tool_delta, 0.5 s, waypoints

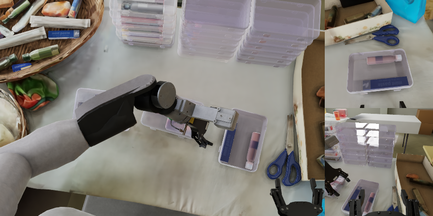R 298 897 12, 0 28 96, 100 0 0, 70. L 135 1056 163, 58 80 -16, -31 3 -95, 70. Camera 1118, 0 98 21, 100 0 0

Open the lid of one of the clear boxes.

L488500543500510498500
